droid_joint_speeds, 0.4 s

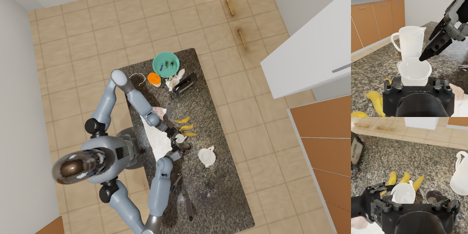R joints -118 -43 94 118 152 -26 48, 496 -70 244, 47 27 -84, 32 -94 -12, 102. L joints 133 44 -85 -118 -99 8 -16, 496 -33 174, 50 -64 -58, -79 -62 0, 67. Camera 476 8 1329, 3 12 -99, 96 -29 0

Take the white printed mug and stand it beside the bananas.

[0.00, 0.00, 0.00, 0.00, 0.00, 0.00, 0.00, 0.00, 0.05, -0.35, 0.21, 0.31, 0.26, -0.16, 0.42, 0.75]
